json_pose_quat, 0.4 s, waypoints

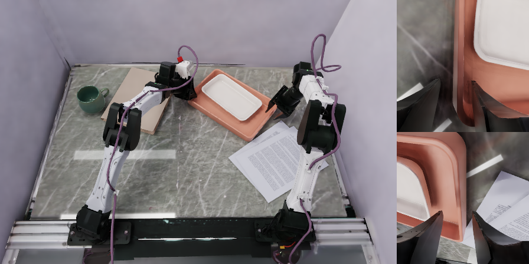R 457 -330 60, 23 20 -95, -61 -73 -30, 42. L 592 3 26, 53 -65 -54, -59 -74 32, 44. Camera -190 6 966, 52 -3 -85, -2 -100 2
{"right": {"position": [0.457, -0.330, 0.060], "rotation": [0.137, -0.927, 0.340, -0.074], "gripper": 0.042}, "left": {"position": [0.592, 0.003, 0.026], "rotation": [0.285, 0.850, -0.218, 0.386], "gripper": 0.044}}

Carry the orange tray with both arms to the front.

{"right": {"position": [0.458, -0.324, 0.034], "rotation": [0.134, -0.930, 0.338, -0.063]}, "left": {"position": [0.596, -0.005, 0.034], "rotation": [0.286, 0.844, -0.220, 0.398], "gripper": 0.043}}
